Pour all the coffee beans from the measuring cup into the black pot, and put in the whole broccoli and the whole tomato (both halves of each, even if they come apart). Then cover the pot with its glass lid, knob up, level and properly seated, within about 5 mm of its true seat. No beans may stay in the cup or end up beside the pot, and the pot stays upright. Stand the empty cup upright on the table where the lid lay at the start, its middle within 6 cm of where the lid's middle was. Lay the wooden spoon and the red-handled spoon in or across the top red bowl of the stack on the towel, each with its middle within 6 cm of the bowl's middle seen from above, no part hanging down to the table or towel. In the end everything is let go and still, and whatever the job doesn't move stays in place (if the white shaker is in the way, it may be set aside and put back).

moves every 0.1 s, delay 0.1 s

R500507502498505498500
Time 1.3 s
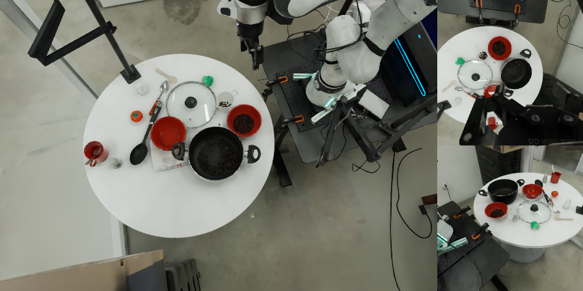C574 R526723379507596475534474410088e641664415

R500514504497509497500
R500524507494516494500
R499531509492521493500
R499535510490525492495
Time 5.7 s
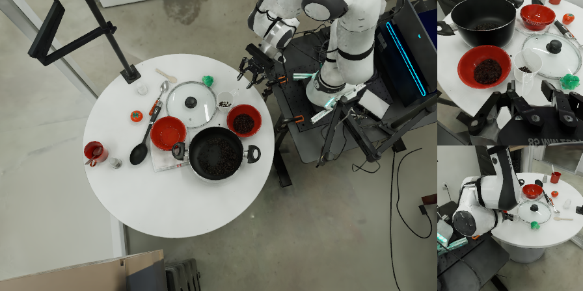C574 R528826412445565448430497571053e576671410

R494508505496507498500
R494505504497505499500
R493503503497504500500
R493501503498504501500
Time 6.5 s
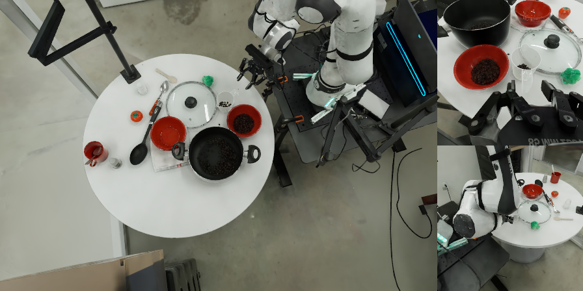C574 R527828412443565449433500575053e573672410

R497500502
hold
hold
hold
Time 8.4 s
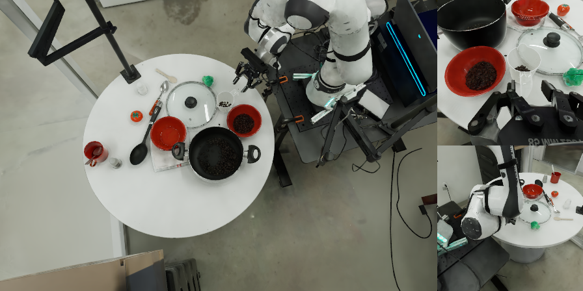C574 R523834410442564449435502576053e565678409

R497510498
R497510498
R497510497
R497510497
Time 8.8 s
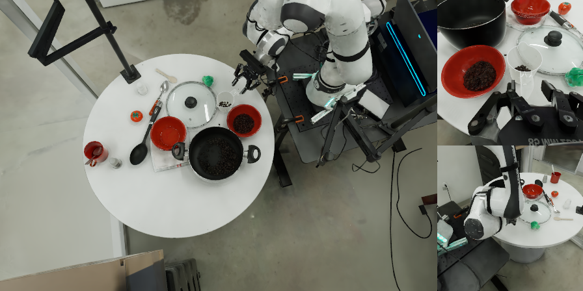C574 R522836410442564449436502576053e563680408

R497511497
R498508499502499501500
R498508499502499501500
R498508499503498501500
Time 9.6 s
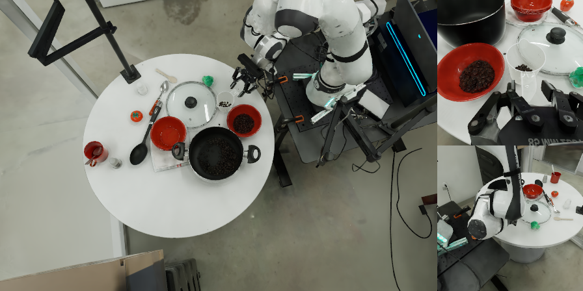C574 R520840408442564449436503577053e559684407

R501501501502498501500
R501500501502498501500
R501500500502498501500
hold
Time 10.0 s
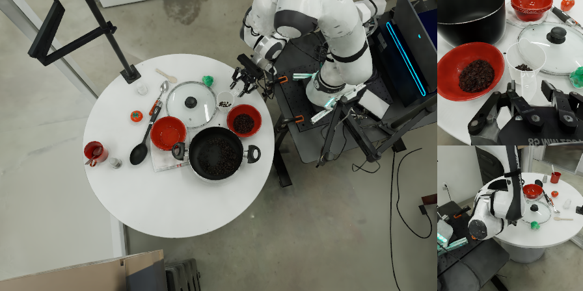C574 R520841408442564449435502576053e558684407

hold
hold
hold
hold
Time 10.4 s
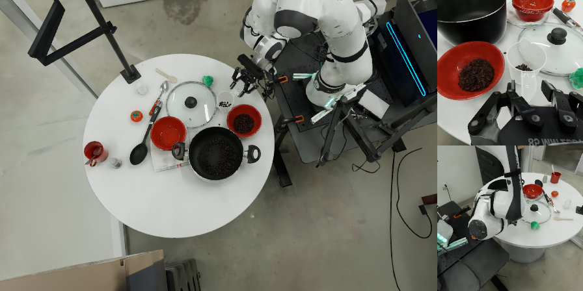C574 R520841408442564449434501575053e558684407

R501500500501500500460
R501500500501500500460
R501500500500500500460
R501500501500501500460
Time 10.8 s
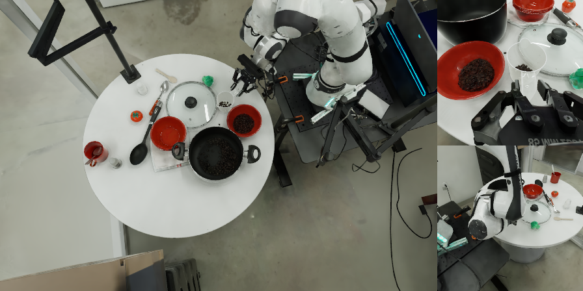C574 R520841408442564449434500575035e558684407

R501500501500501500471
R501500501500501500475
R501500501500501500475
R501500500500500500475
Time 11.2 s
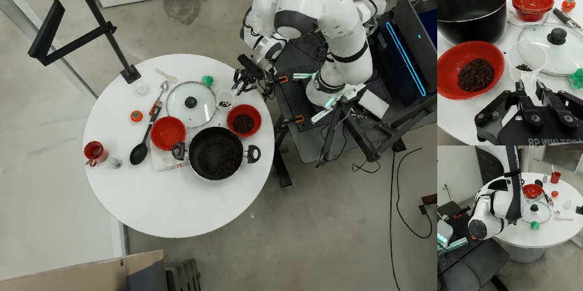C574 R520841408442564450434500575026e558684407

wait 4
R507486500
R513473499
R514451499501498502490
R511430497501496505490
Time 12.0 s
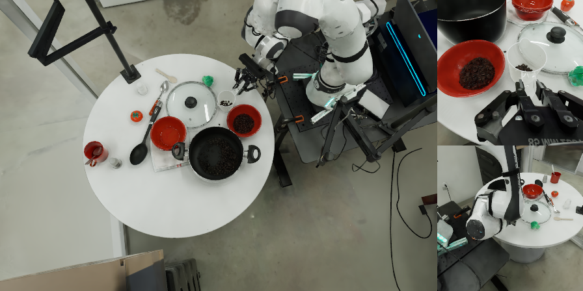C574 R522839409442565450435500576026e561682407

R504420495504493511490
R500418494505490516490
R498425489506488520490
R497435486507486522490
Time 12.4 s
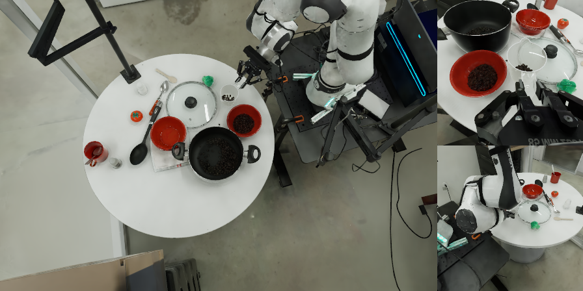C574 R523823409440562449430491571026e577670409

R493450479508485522490
R490462474509485522490
R484476466509484522490
R479485458509484521490
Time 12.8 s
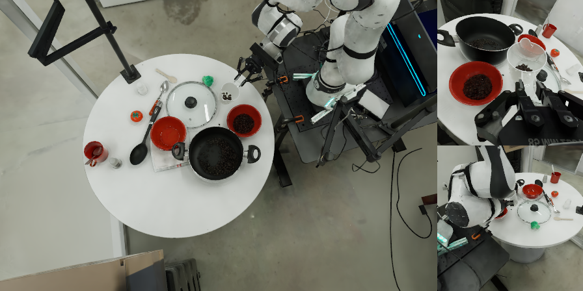C574 R521810404435553445425470559026e592664411

R482492466507488516490
R481499465507488515490
R478501465507488516490
R479502473506491513490
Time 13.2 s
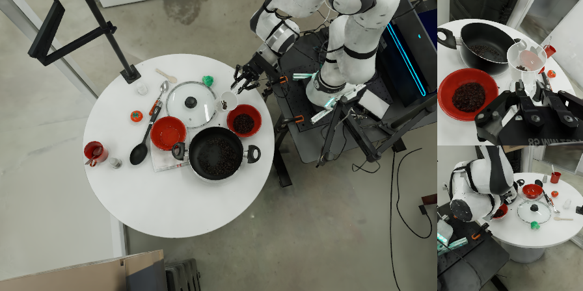C574 R517807393434545440425453547026e590664409

R476504470506490514490
R473505466507488516490
R476504472506490513490
R475505468507489514490
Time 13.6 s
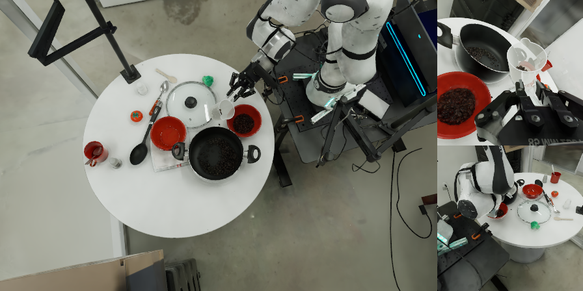C574 R512807384433539436429440537026e583667405

R473505464507488515490
R476503470505490513490
R475504466506489514490
R473505463507488516490
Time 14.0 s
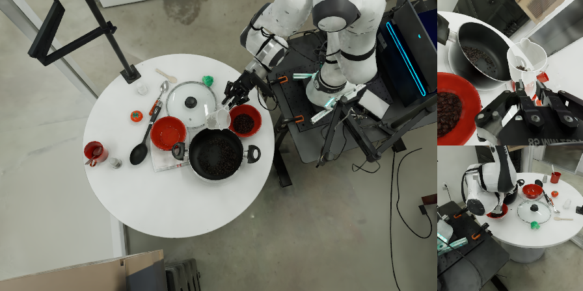C574 R507808375435534432435428526026e577670401

R477504470505490513490
R475504465506489514490
R474504462506488516490
R477503468505490513490
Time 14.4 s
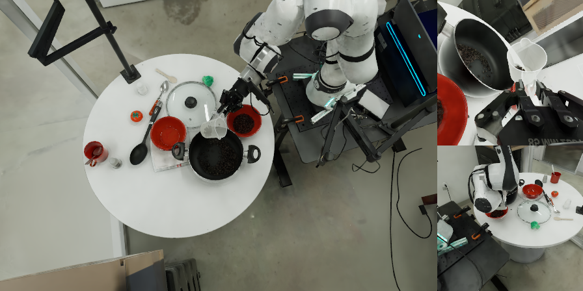C574 R502808366438530428444419515026e572673397

R475504464505489514490
R475504464505489515490
R477503468504491513490
R478503470504491512490
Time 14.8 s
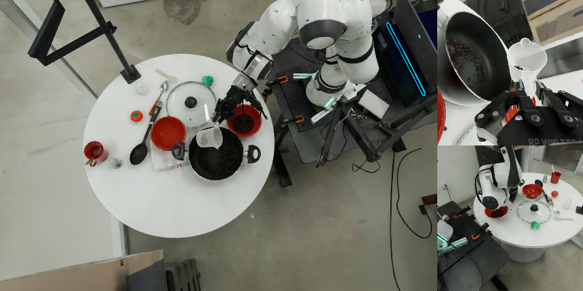C574 R496809357441526423455411504026e567677393

R481503473504492511490
R482501475503493510490
R483500477502494509490
R485500480502495508490
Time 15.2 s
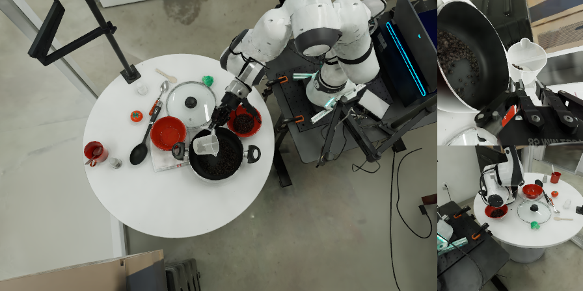C574 R493810350444524420464407497026e564680390

R488500485501496506490
R489499487500497505490
R490498488500497505490
R490498487500496505490
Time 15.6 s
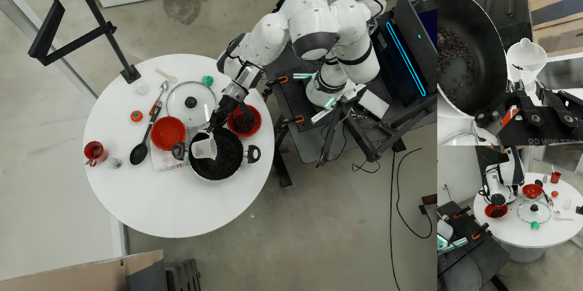C574 R491811347446523419469405494026e563682388

R489498485501496505490
R490498485500496505490
R491498487507494514490
R493498490513492524490
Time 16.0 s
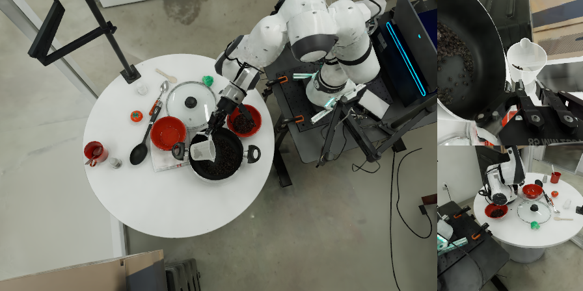C574 R489811345447522418473404491026e562683387

R494498493519490533490
R494498495522490538490
R494498496523489539490
R494497496523489540490
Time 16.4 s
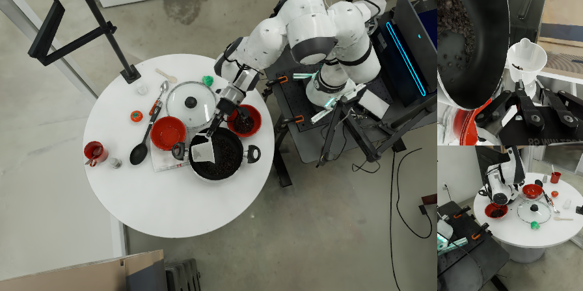C574 R489811344448522418505404471026e562684385

R494497496523489539490
R494497496523490539490
R494497495522490538490
R495497495522490537490
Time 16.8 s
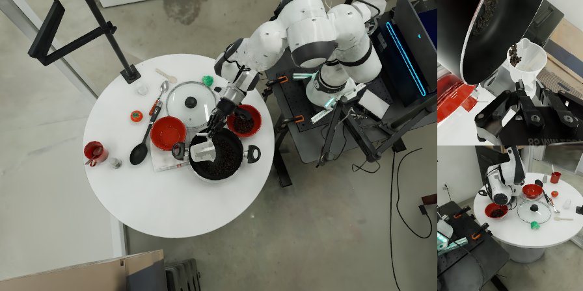C574 R489811344447522418547427450026e562684383

R495497495520490534490
R495497496519491532490
R495497496512494523490
R495497496507496514490
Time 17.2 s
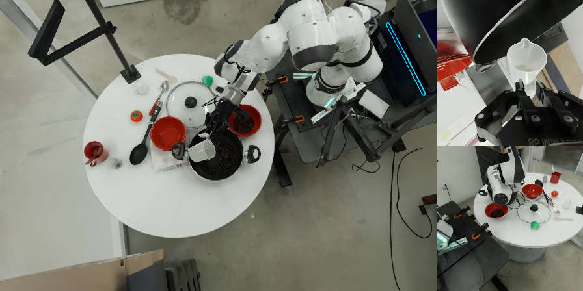C574 R489811344448523418568453444026e562684381

R495498496503498507490
R495498496501498504490
R495497496500499503490
R495497496
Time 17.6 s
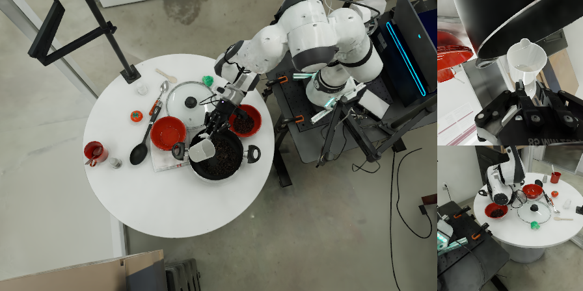C574 R489811344447522418572461443026e562685381

R496498497
R497499497
R498500498
hold
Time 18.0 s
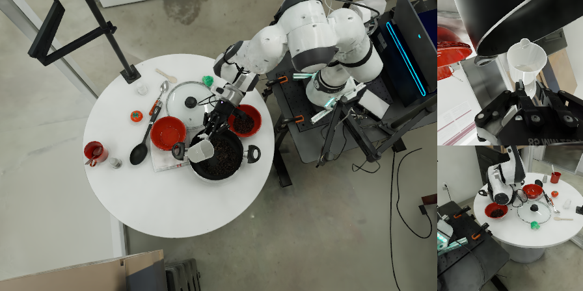C574 R488810343448521418573462444026e562685380

hold
hold
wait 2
R500499500489504483490
R500499500479508467490
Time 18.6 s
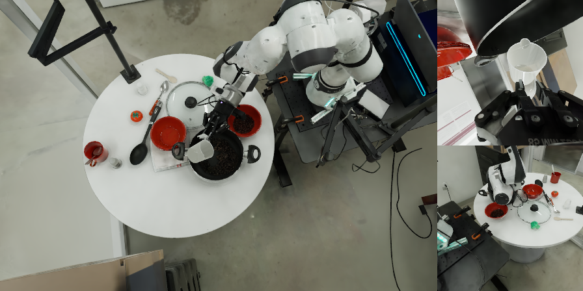C574 R487811343448521417573461444026e562685380

R500499500470512452490
R500499502465514444490
R499499504463515440490
R498498505463515438490
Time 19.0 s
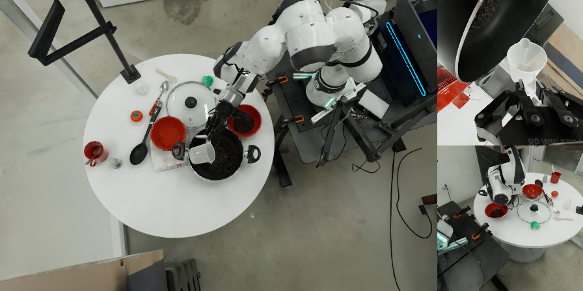C574 R488811342448520417541420455026e561685382

R503495516474512450490
R509491527485508462490
R515487538493505471490
R520483546497504474490
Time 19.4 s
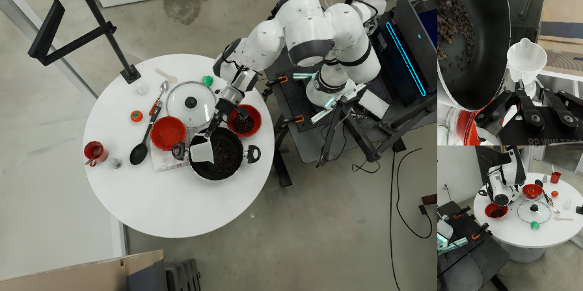C574 R488812346448523418494403477026e561684386

R523482545498504478490
R525481546499504478490
R528483546499504478490
R527485543499503479490
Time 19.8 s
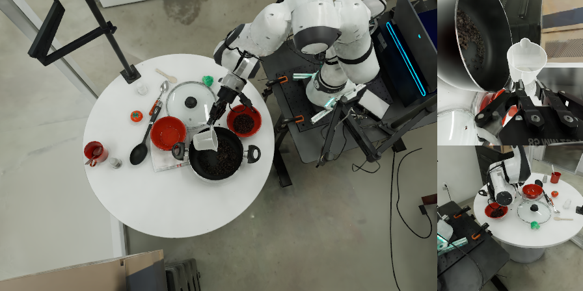C574 R492810358451532419473406479026e565679392

R527485544499504479490
R527487545499504478490
R526488543500504479490
R526489544500504479490
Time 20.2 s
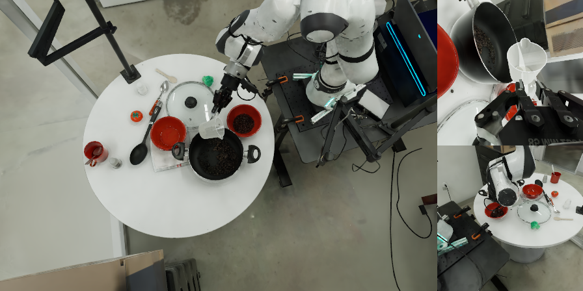C574 R497809370456541420455413481026e571674397

R527490545500504478490
R526490543500504480490
R525491545500504479490
R526492546500504479490
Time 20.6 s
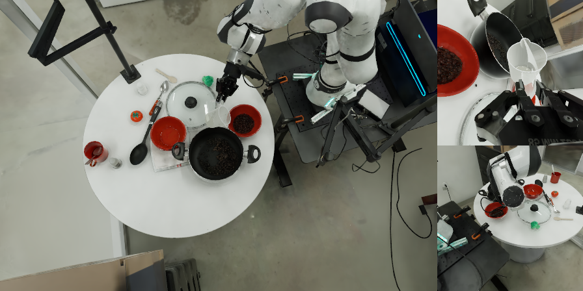C574 R503808383463549421438423482026e575671402

R524493543500504480490
R523496545500505479490
R521499546500505478490
R518500542500504480490
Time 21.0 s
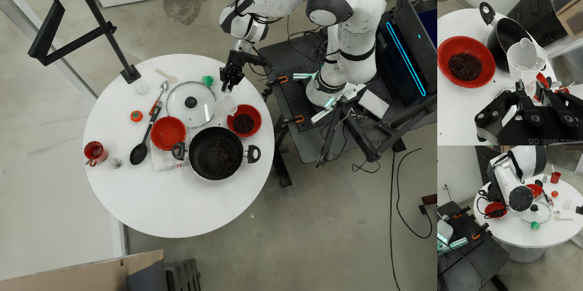C574 R510808396471556422423438485026e578670406

R518504542500504479490
R518509542500504478490
R517512538499503479490
R517519538499503478490
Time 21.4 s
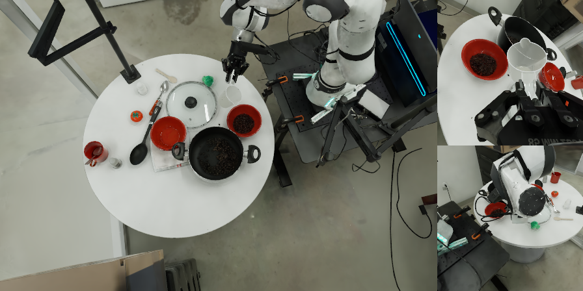C574 R514809406477560423414451487026e577670409

R518525539499503477490
R516526537500502478490
R516530537500502478490
R516533537500503477490
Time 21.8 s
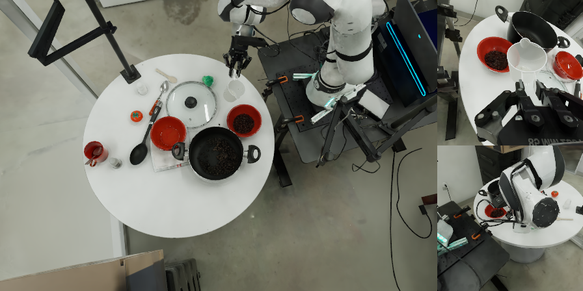C574 R519815415486563424406467491026e570675410

R515532535499503478490
R515535534499502479490
R514535531499502481490
R512532527499501483490
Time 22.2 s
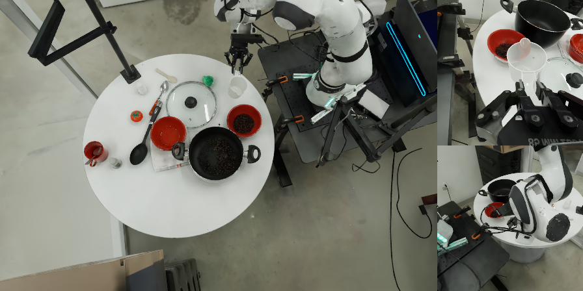C574 R523826425496565424401486494026e559685412

R509529520499501486490
R506525515499501489490
R505520512499500491490
R503513509499501493490
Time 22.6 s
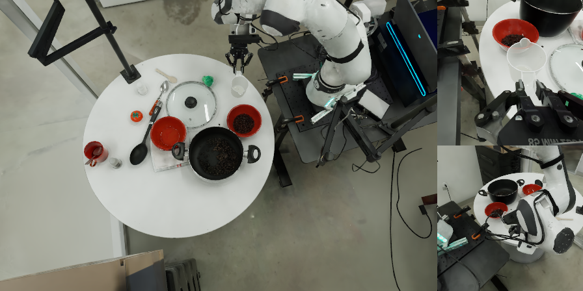C574 R525833428501565424400494494026e553692414

R502510508499501494490
R501507507499501496490
R501507506499501496490
R501507506499502497490
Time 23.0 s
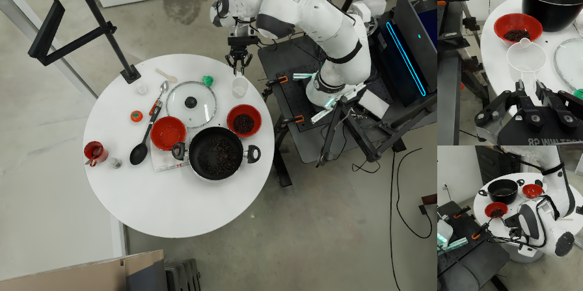C574 R525838429503565424400497494026e550696415

R500507506499502497490
R500508506499502497490
R499505506499502497490
R499503505499502498490
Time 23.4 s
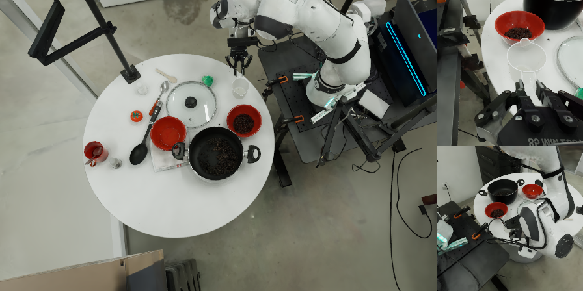C574 R526840430504565424400499493026e549698415

R498501505499502498490
R498500505499502498490
R498500505499502498490
R499500505499502498490
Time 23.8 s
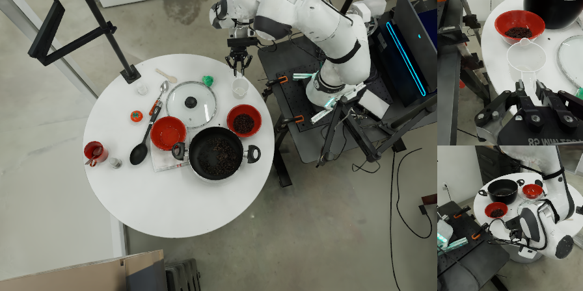C574 R526840430505564424400499493026e548699416

R500500505
R501499504
R502499502
R502499500
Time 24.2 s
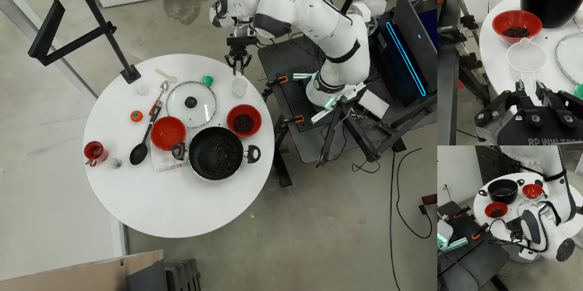C574 R525841431503564423400500496026e548699417

R502499499
R501499498
hold
hold
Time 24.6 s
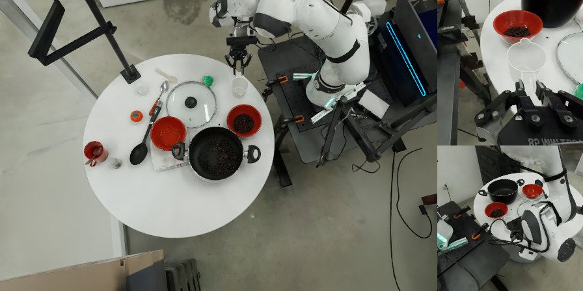C574 R525841431504564423400500495026e548699418

hold
hold
R501499499500500500525
R501499499500500500525
R501499499500500500525
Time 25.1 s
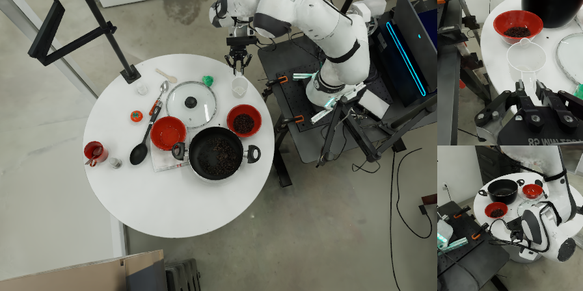C574 R526841431504564423400501495030e548699418

R501499500501500500516
R500499500501500500507
hold
hold
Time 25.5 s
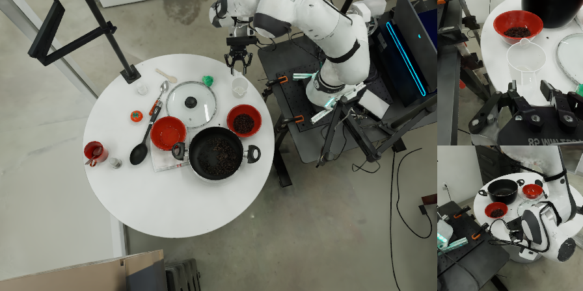C574 R525841431505564423400501495050e548699418

hold
hold
hold
hold
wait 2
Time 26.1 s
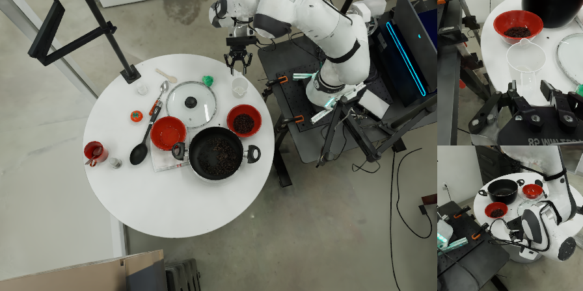C574 R525840431505564423400501494050e548699417

hold
R500486508
R500473517
R499454524502499503500
R497440526503497505500
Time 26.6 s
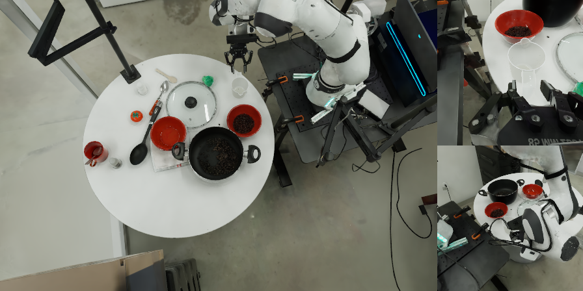C574 R526838434505565425400501494050e550697417

R487452515507493509509
R477469502510489512509
R468494491513486514513
R463513486516483515506
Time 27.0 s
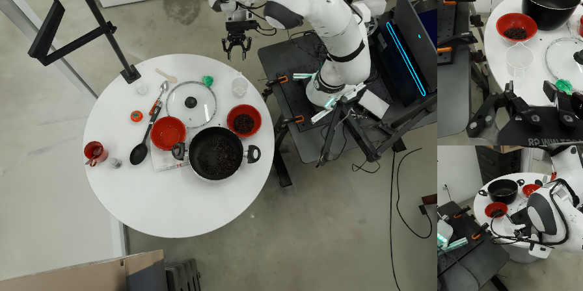C574 R521824441503572430401493488060e557688416

R474517488512486511500
R472521490512486512505
R467522494512486514505
R473517498509490512500
